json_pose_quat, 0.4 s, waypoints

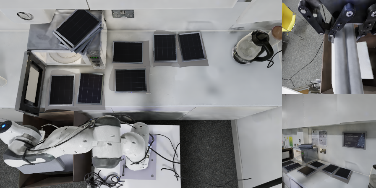R -85 577 156, -44 -5 -89, 89 11 -45, 44. Camera -14 3 1410, 25 -1 -97, 3 -100 2
{"arm": {"position": [-0.085, 0.577, 0.156], "rotation": [0.153, -0.646, -0.728, 0.171], "gripper": 0.044}}

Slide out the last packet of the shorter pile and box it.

{"arm": {"position": [-0.106, 0.579, 0.017], "rotation": [0.161, -0.651, -0.720, 0.180], "gripper": 0.004}}
